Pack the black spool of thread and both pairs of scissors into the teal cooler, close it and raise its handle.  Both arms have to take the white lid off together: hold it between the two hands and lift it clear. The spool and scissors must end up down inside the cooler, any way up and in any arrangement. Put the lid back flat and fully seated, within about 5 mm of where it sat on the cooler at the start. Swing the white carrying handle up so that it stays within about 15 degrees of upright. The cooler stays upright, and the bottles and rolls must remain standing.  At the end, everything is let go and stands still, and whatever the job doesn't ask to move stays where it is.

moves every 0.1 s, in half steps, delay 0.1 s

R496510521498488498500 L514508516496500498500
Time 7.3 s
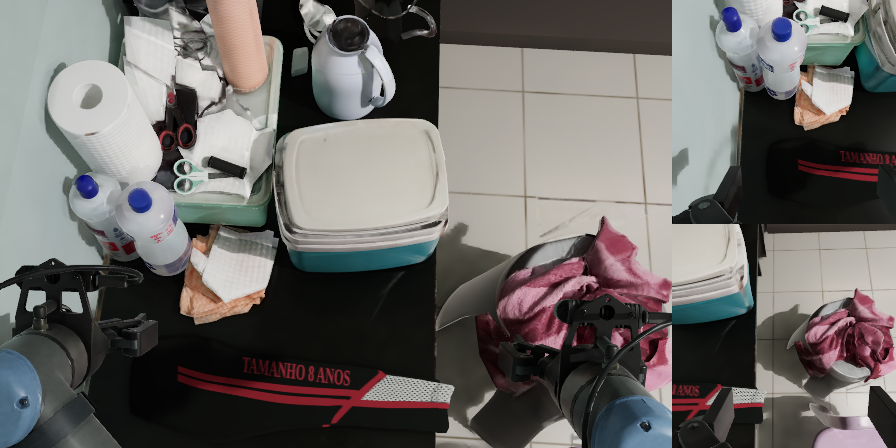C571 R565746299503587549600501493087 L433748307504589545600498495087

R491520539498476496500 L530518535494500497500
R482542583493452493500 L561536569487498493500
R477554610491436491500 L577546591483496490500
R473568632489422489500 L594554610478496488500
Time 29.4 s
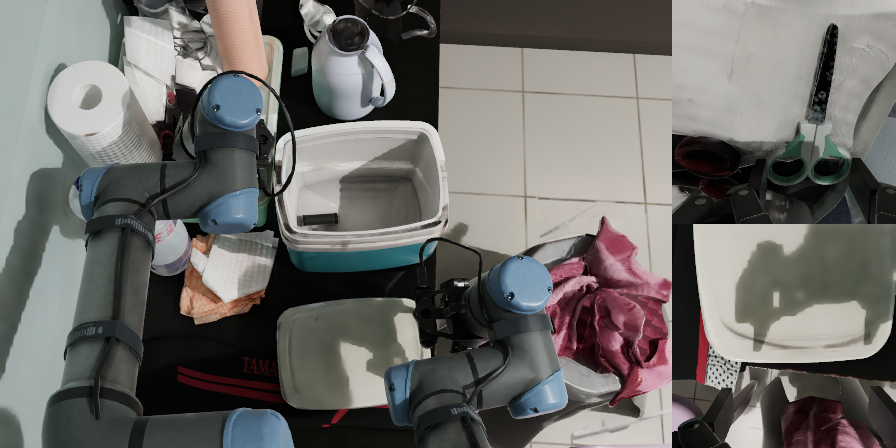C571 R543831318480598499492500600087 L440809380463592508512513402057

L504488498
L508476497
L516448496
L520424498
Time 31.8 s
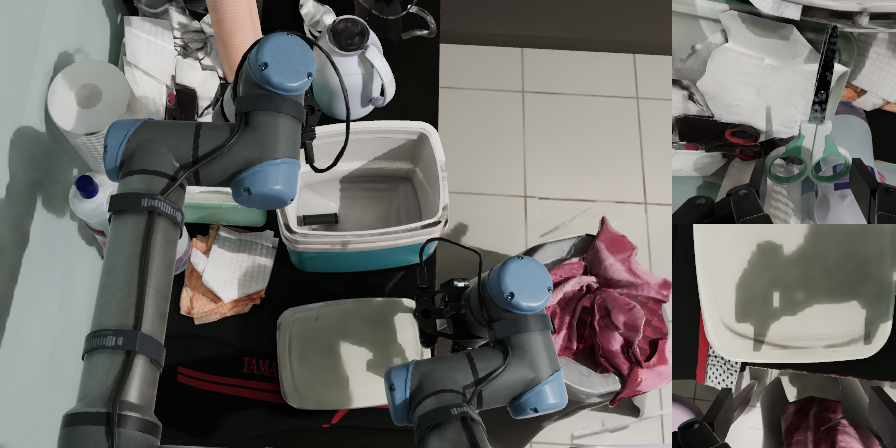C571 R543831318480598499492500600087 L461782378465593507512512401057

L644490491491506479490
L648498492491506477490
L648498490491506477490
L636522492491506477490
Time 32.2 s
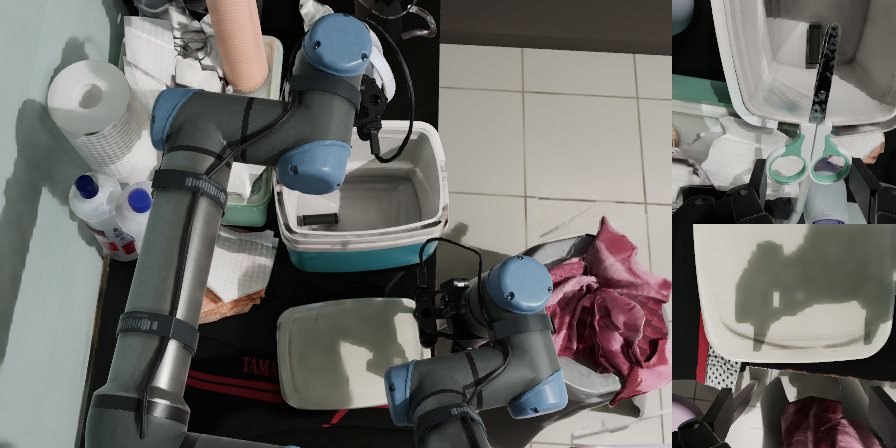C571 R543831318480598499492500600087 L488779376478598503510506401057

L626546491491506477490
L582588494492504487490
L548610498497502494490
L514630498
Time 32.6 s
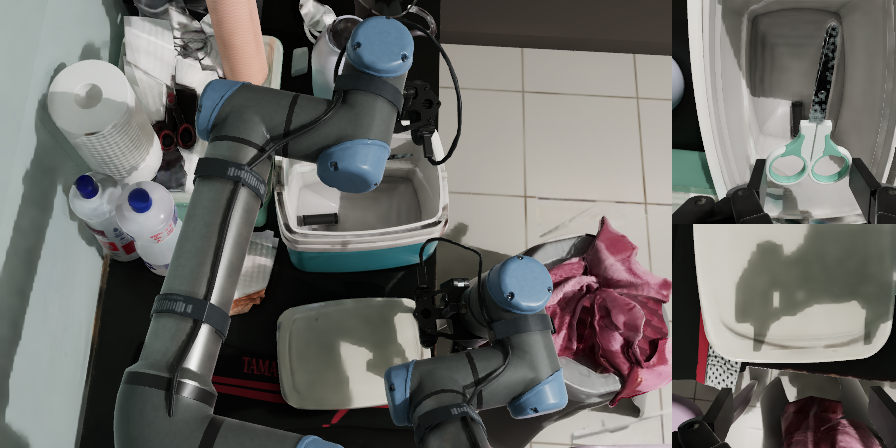C571 R543831318480598499492500600087 L508788375490599500507500400057

L506630499
L500630498
L500630498
L500628498
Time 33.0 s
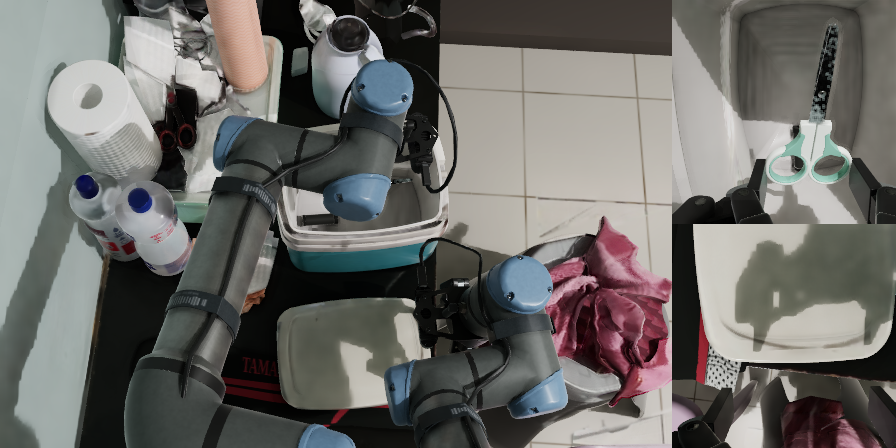C571 R543831318480598499492500600087 L509811375490599500507501400057

L500626498
L500606498
L500588496
L500566498
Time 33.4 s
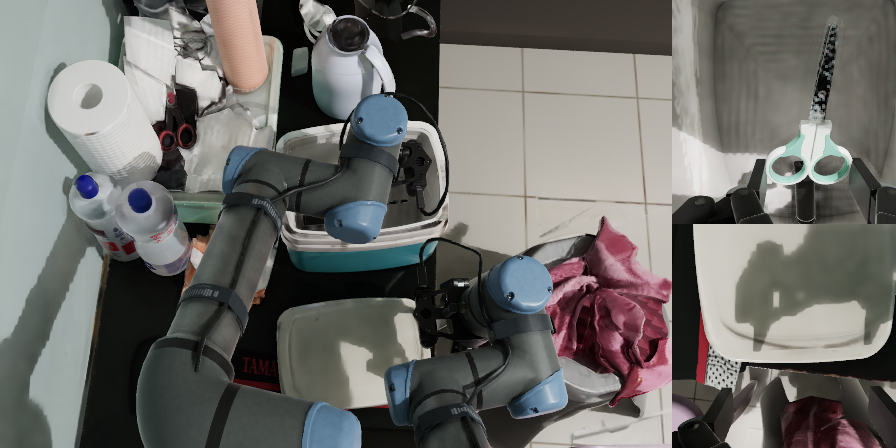C571 R543831318480598499492500600087 L509832375490599500507501400057

L500556496
L500540498
L500532496
L500518498498500500514
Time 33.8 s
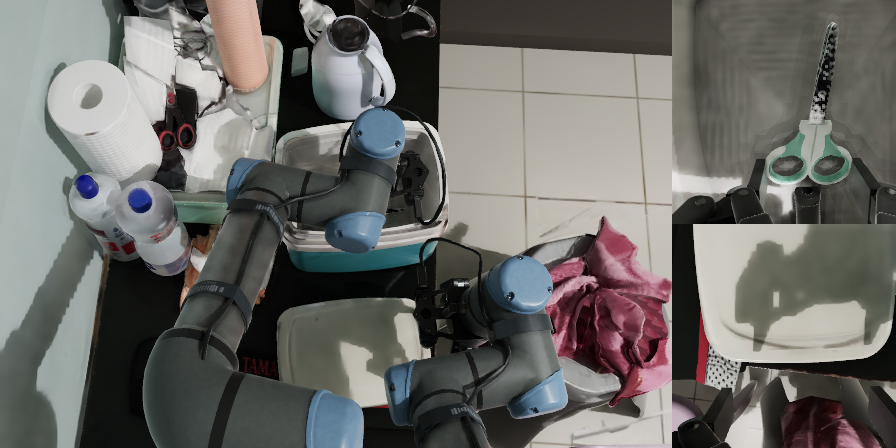C571 R543831318480598499492500600087 L509840375490599500507501400057

L500510496498500500509
L500506498498500500509
L500504498500500500505
L500504498
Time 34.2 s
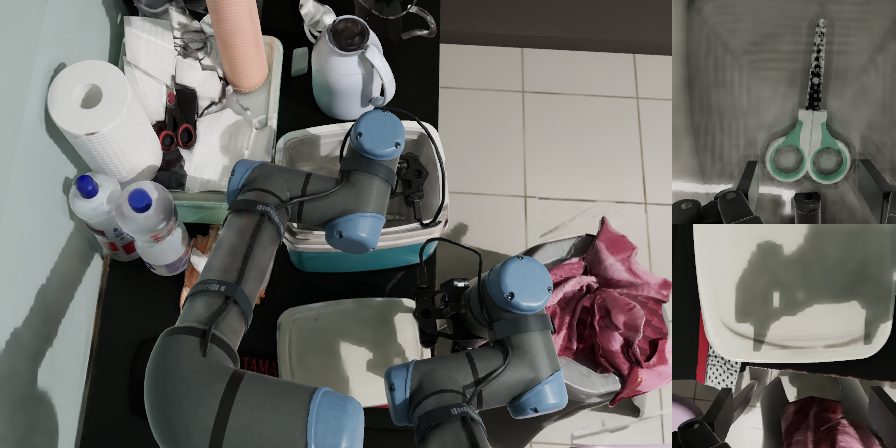C571 R543831318480598499492500600087 L509841375490599499507500400068

hold
hold
hold
L500480500
L500456500
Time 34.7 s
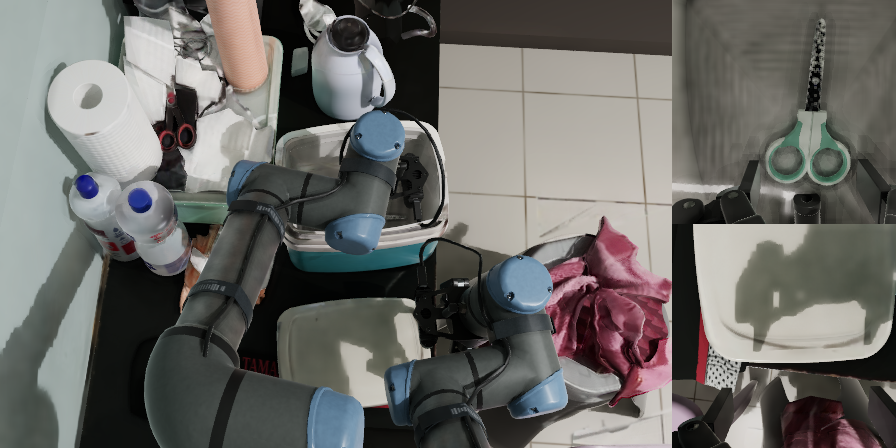C571 R543831318480598499492500600087 L509842374490599499507500400066

L500406502
L500372502
L500348504
L500346502
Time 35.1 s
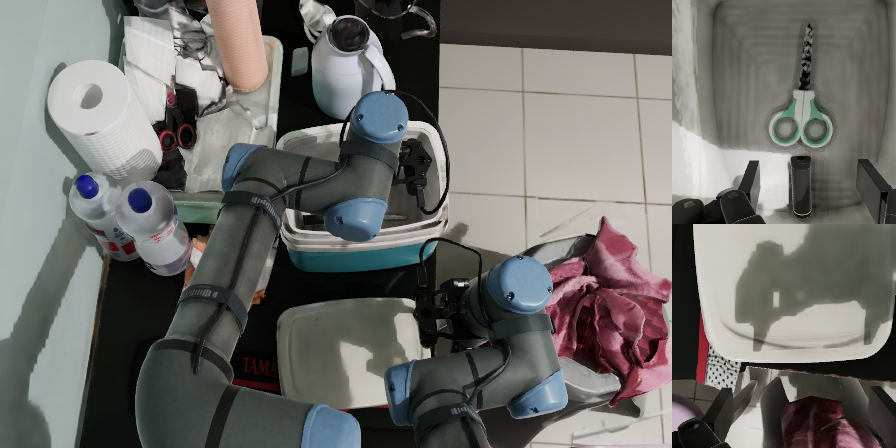C571 R543831318480598499492500600087 L509825374490599499507499400066

L500346502
L500346502
L497346504
L493346505
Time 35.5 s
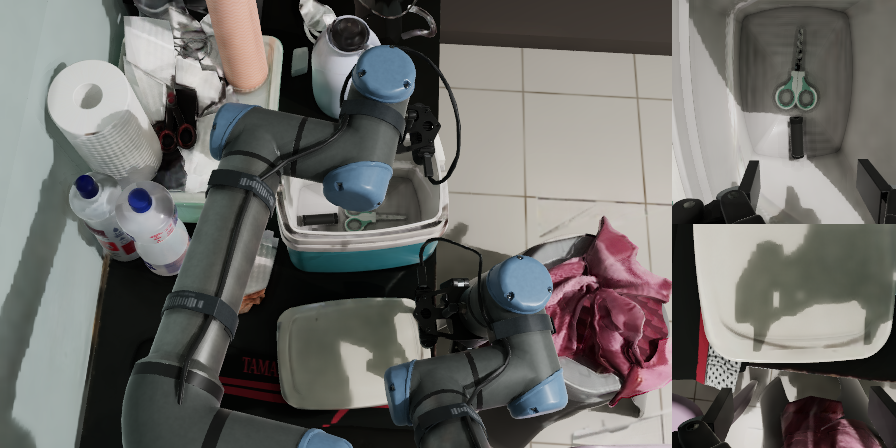C571 R543831318480598499492500600087 L509797374490599499507499400066

L469382514494524499493
L446418521490548499493
L421470530482576498484
L411496533480586498491
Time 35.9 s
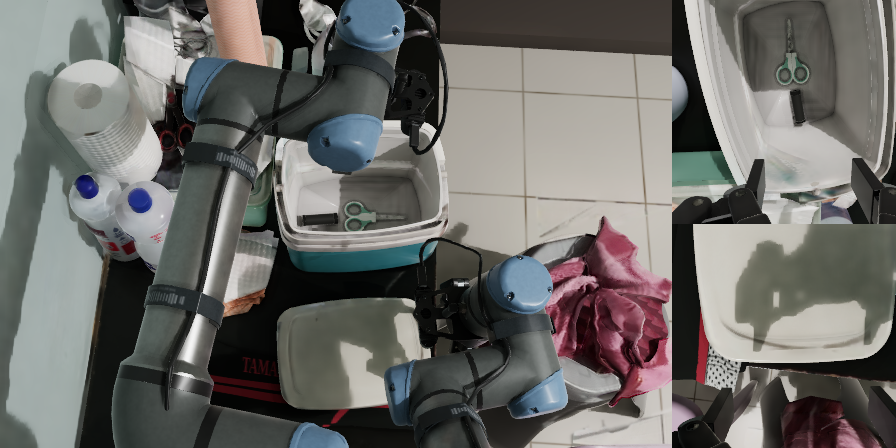C571 R543831318480598499492500600087 L503777377490599496487495401059

L402516538477594497482
L400516538479594496491
L398518538480594498482
L398518538480594498490
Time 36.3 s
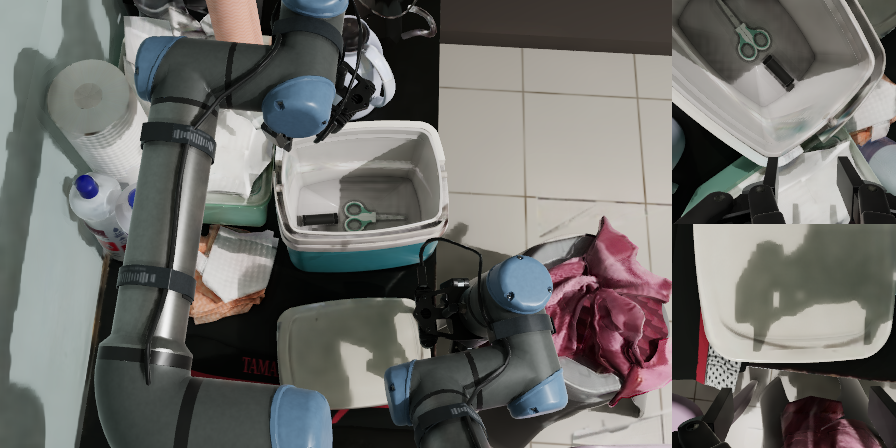C571 R543831318480598499492500600087 L485779383487599490434484426041

L400520538478594499477
L404520538478592499486
L410524537482576498486
L414528538486560498500
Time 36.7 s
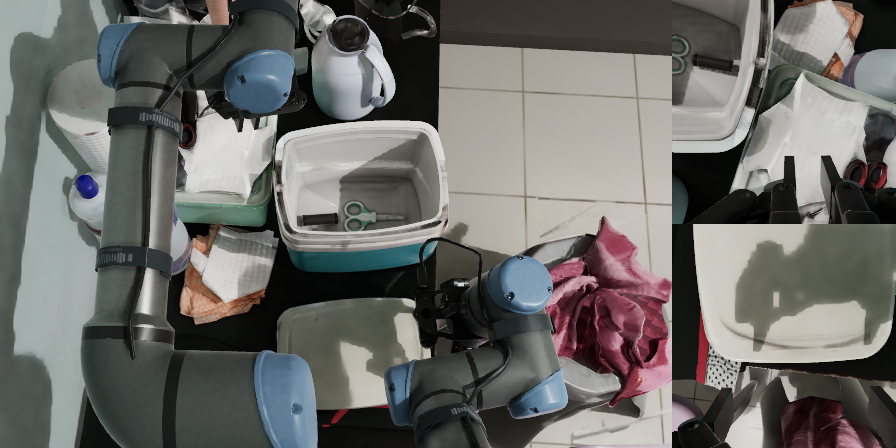C571 R543831318480598499492500600087 L469782389481597486407478472019

L417538544492532499500
L419544550498514500500
L437538542
L453528532
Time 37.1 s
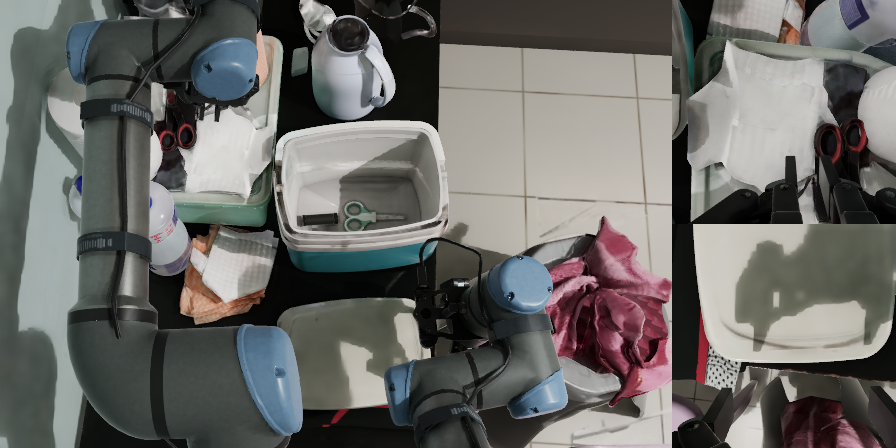C571 R543831318480598499492500600087 L453789398478597485402478499018

L478514515
L489508507
hold
hold
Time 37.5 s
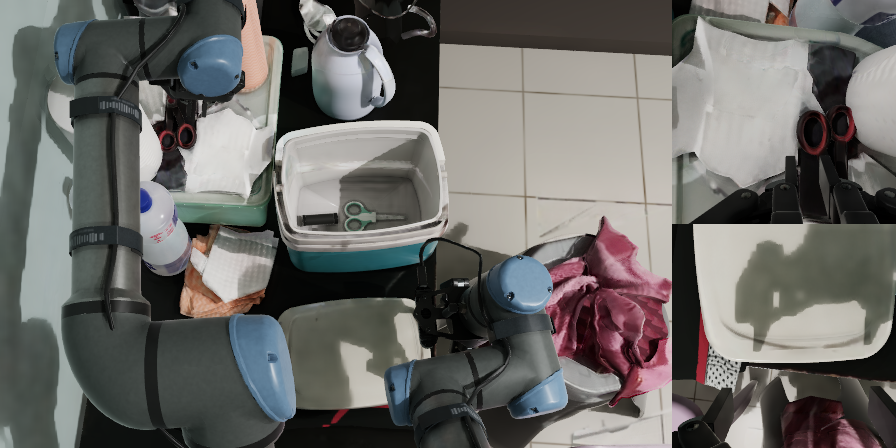C571 R543831318480598499492500600087 L448792400478597485402478499018

hold
L498510496
L495518493
L490534485500498500500
L488540481
L488544483
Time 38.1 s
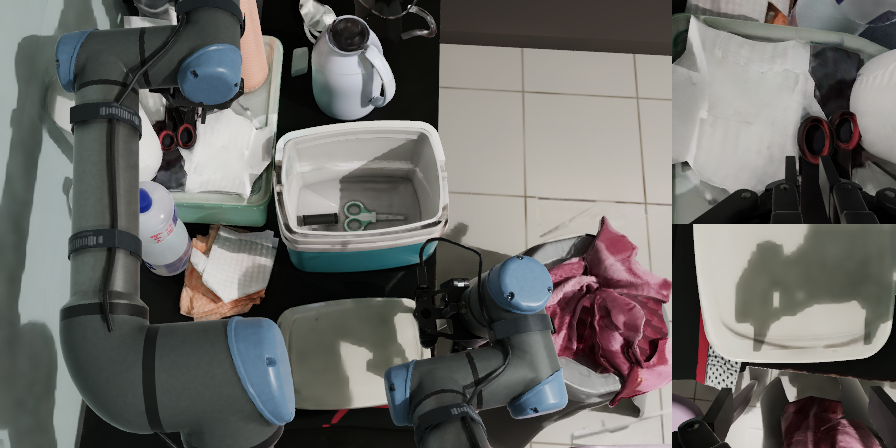C571 R543831318480598499492500600087 L447796399478597485402478498018

L490536487
L493528493
L495524495
L498516498
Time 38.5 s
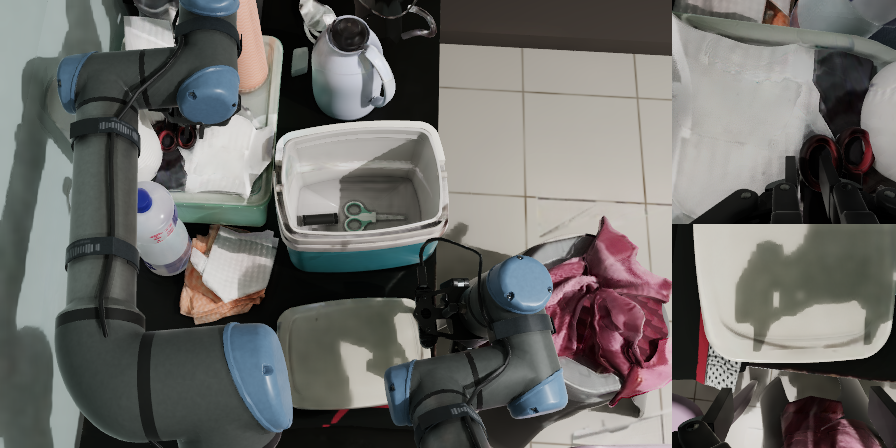C571 R543831318480598499492500600087 L446804397479597485402478498018

L498512498
L498504498500498500482
L498500500500498500482
L498496500500500500483
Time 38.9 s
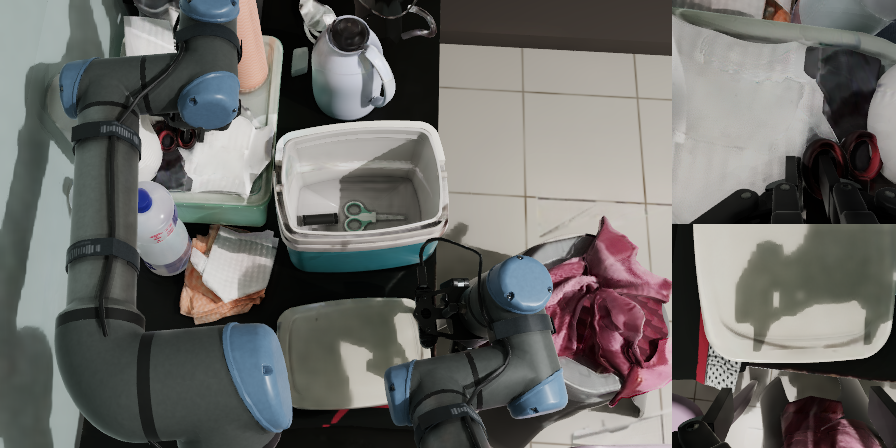C571 R543831318480598499492500600087 L446806396479597485402478498014

L500498502500500500490
L500500500500500500490
L500500500500500500490
L500492500
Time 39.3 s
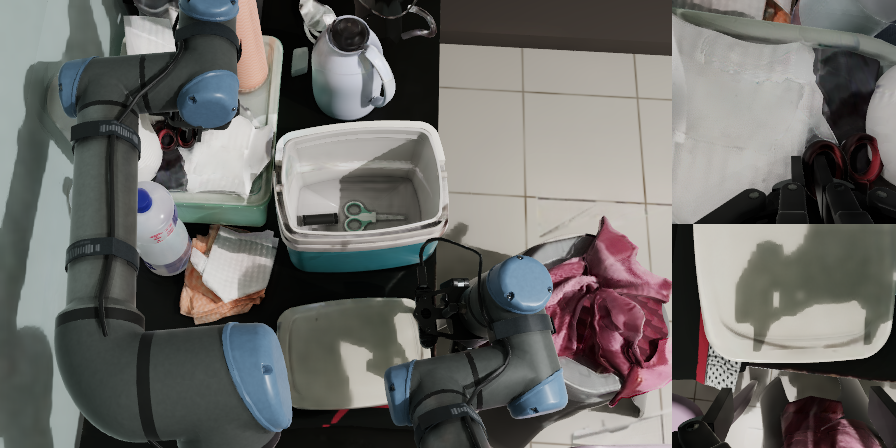C571 R543831318480598499492500600087 L445806396479597485403478497010

L502486500
L512470499
L522456499
L533438490
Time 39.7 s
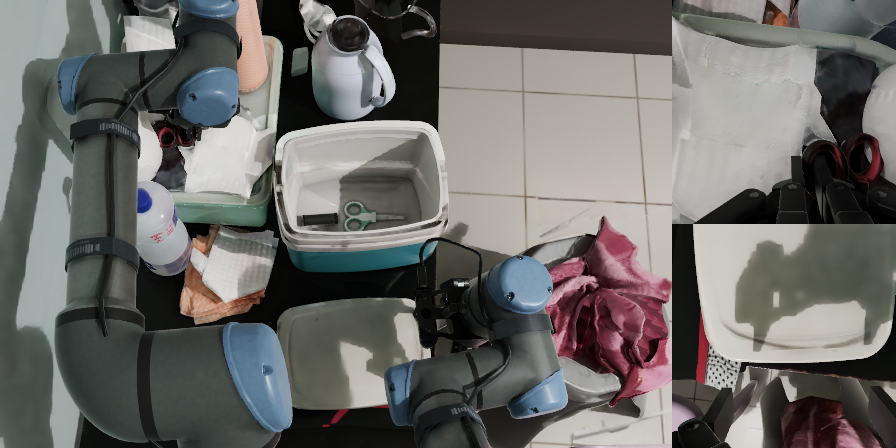C571 R543831318480598499492500600087 L446803396479596485402478498010

L534428482
L526434481
L518446484
L509470493
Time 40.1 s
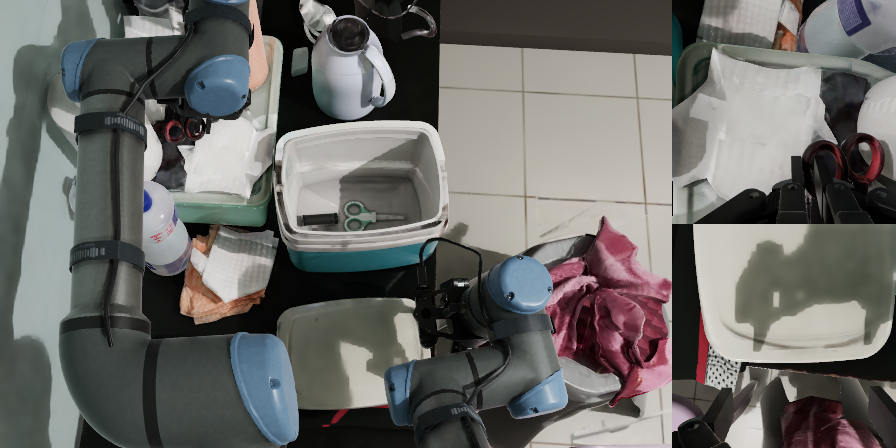C571 R543831318480598499492500600087 L451792393478596485402478498010

L506484497
L502496500
hold
hold
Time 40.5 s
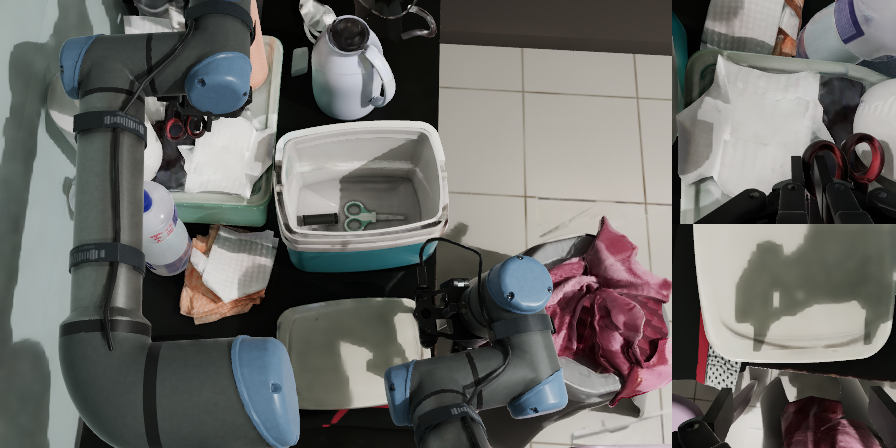C571 R543831318480598499492500600087 L452790393478596485403478498010

L502496500
hold
L515488488
L528478479
L561460456
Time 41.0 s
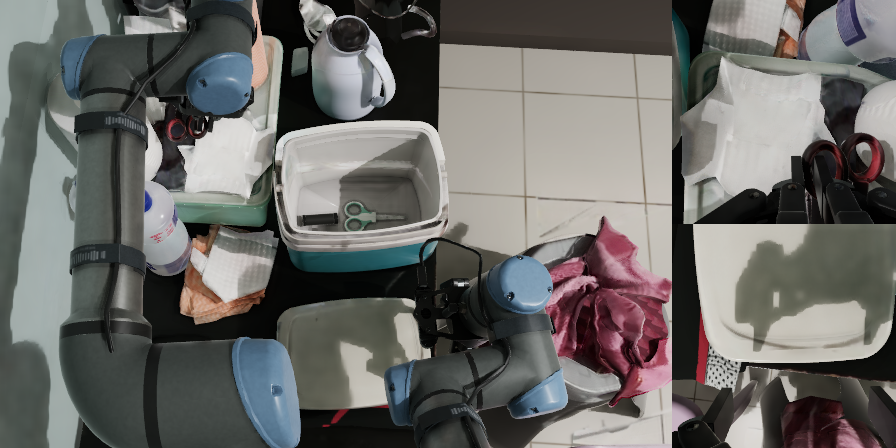C571 R543831318480598499492500600087 L453788392479597485402478498010

L584450442
L602456446502474496490
L600470462503446492490
L606486479505418487490
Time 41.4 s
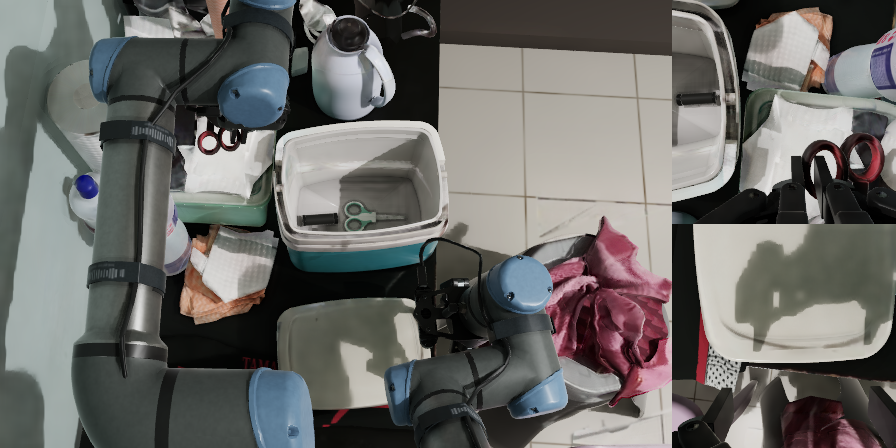C571 R543831318480598499492500600087 L469780383481597484403479489010

L613496485504410485490
L619502488504406485490
L622502490504406483490
L624502489504404483490
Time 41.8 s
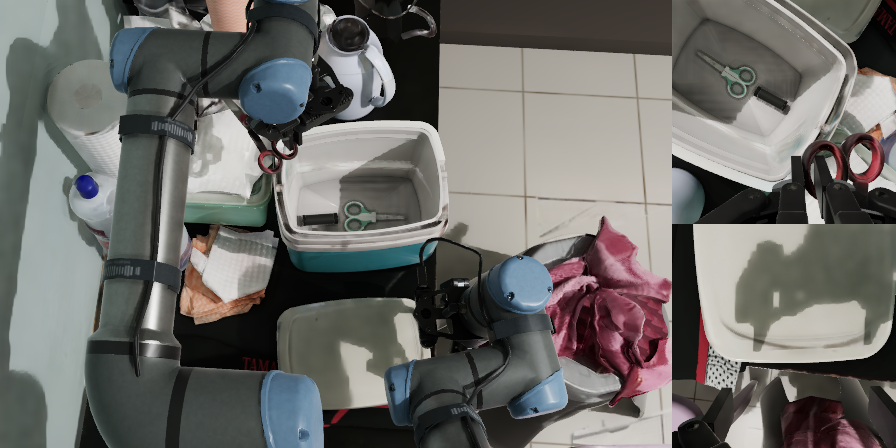C571 R543831318480598499492500600087 L490779380500598482423489437010

L624498489506404483490
L615504488506404485490
L610510491506406485490
L592538491503422488490
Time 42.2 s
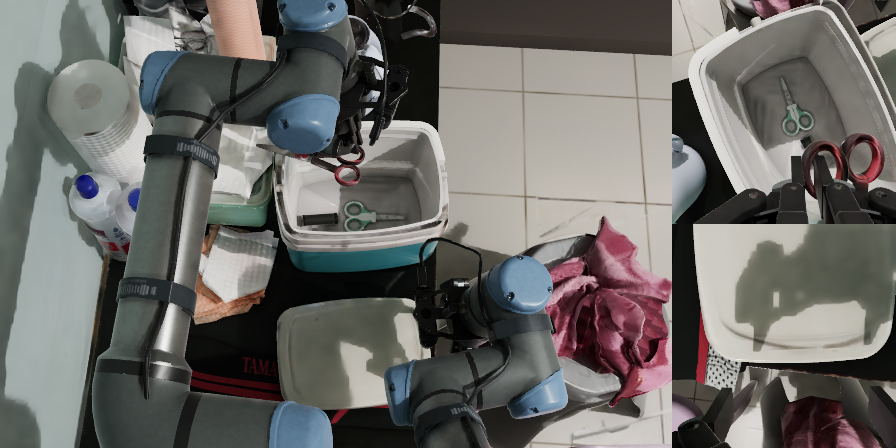C571 R543831318480598499492500600087 L512779378519598492473498404010

L580562493503440490490
L546598495501468494490
L524616497502486498490
L504630500
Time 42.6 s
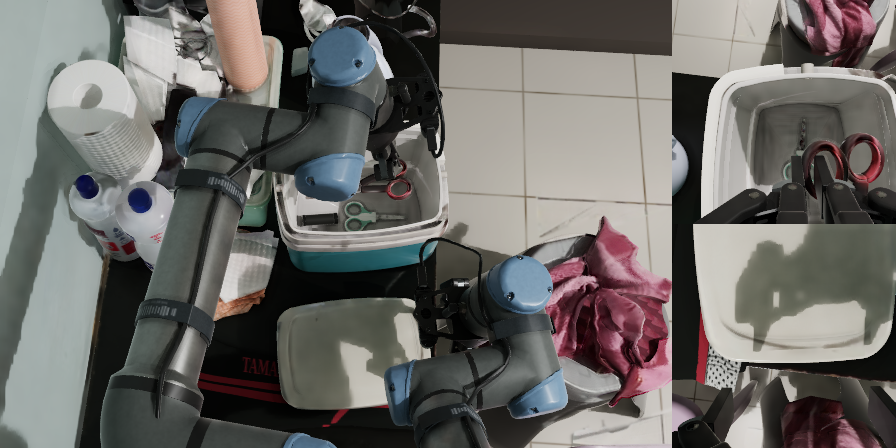C571 R543831318480598499492500600087 L524791377526596502507500400010

L502636500
L500636498
L500634498
L500614498
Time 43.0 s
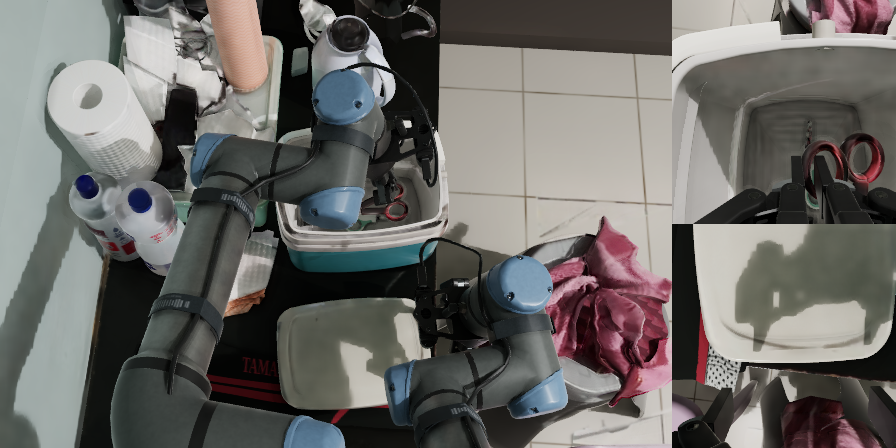C571 R543831318480598499492500600087 L525815377526597503508501400010

L500596498
L500574498
L500564498
L498544498
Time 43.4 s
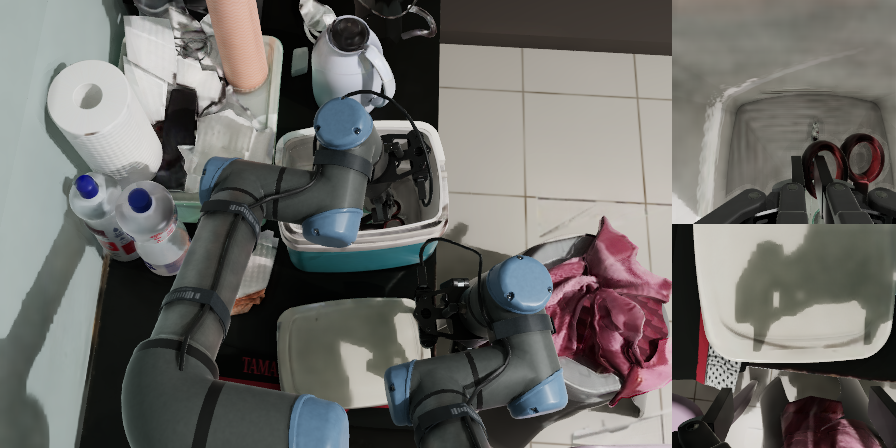C571 R543831318480598499492500600087 L525830377526597503508501400010

L498534498
L500518498498502500514
L500512498498502500510
L500506498498500500510
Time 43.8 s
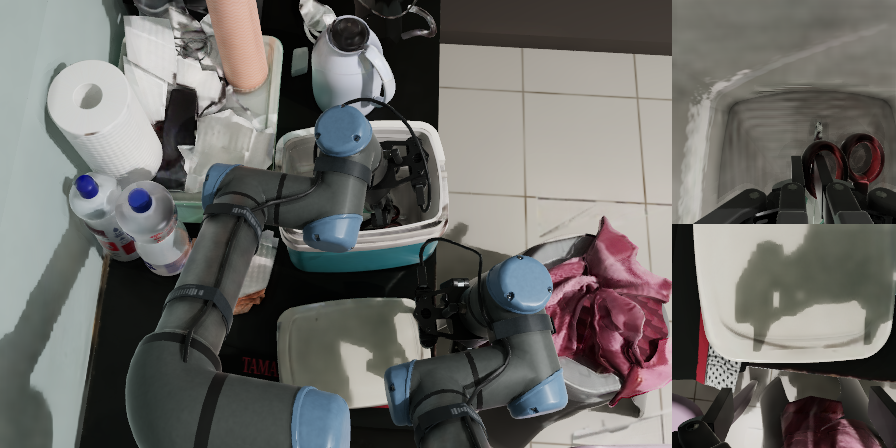C571 R543831318480598499492500600087 L525835377526597502507500400014

L498504500
L498504500
L498504500
hold
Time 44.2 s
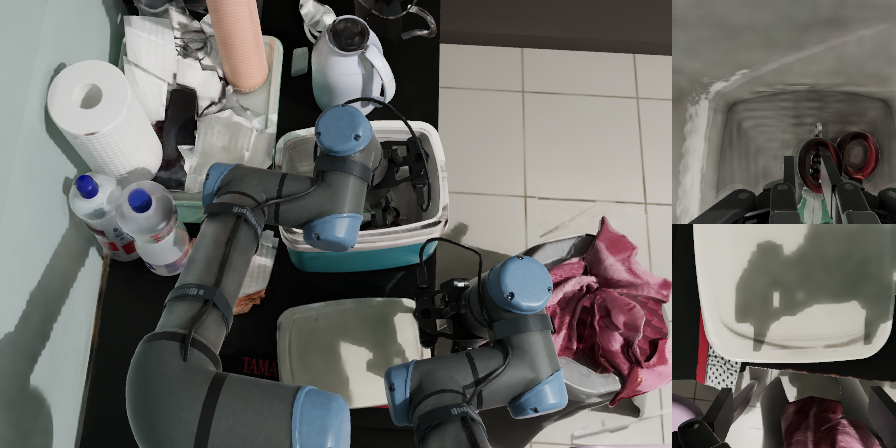C571 R543831318480598499492500600087 L525836377526597502507500400020

hold
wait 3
L500480500
L500458500
L500410500
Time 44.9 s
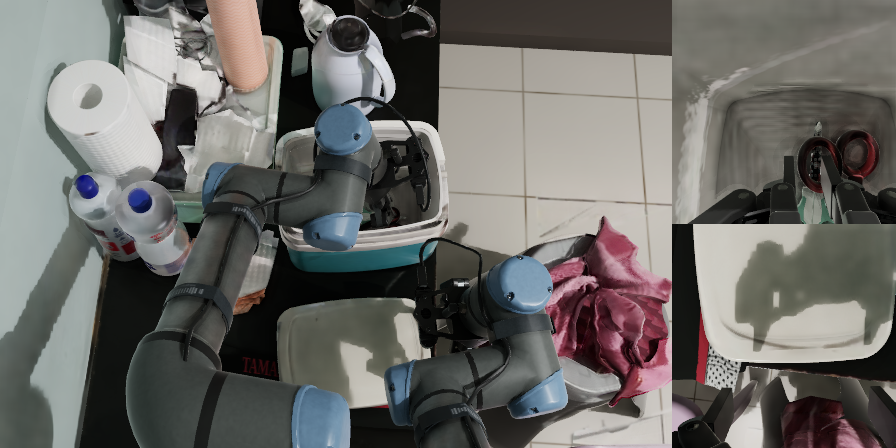C571 R543831318480598499492500600087 L525835377526597501507499400020

L500378502
L500354502
L500352502
L500350500
